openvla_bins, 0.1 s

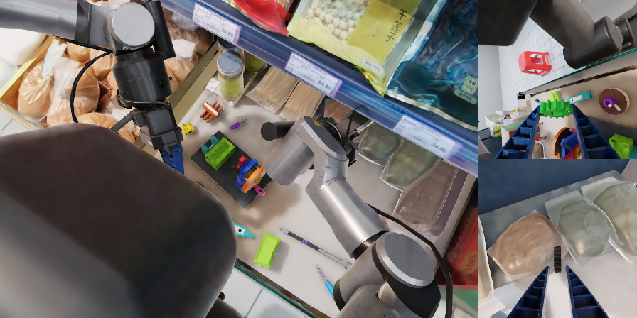R 258 -45 897, 56 -12 82, 56 78 -27, 23. L -119 35 713, 22 92 32, -47 -19 86, 43. Camera 886, 0 -33 -94

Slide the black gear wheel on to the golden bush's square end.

128 128 128 128 128 128 56 132 124 127 116 108 109 0
